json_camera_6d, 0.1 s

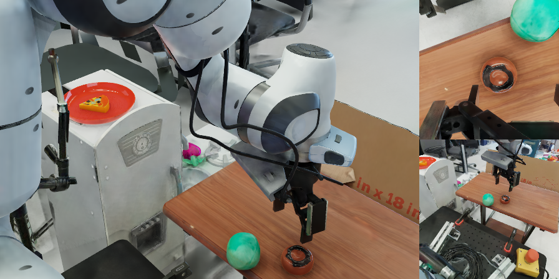R 149 156 946, 0 84 55, -42 -50 76, 87. Camera 751, 0 -83 -56
{"arm": {"position": [0.149, 0.156, 0.946], "rotation": [-0.907, 0.232, -0.351, -0.421, -0.496, 0.760], "gripper": 0.087}}

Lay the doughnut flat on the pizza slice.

{"arm": {"position": [0.167, 0.166, 0.934], "rotation": [-0.907, 0.237, -0.349, -0.422, -0.511, 0.749], "gripper": 0.087}}
